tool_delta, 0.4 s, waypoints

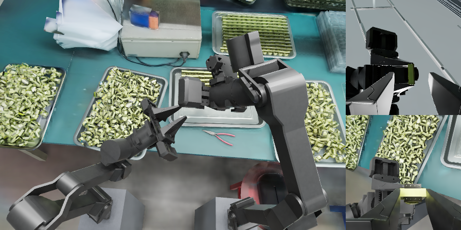R 63 495 284, -54 77 33, 84 51 19, 21. L 27 542 268, 80 -46 38, -35 17 92, 33. Camera 853, 1 90 44, 100 -2 0

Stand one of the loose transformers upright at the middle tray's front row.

R500500500500500500494 L484502536502498498501
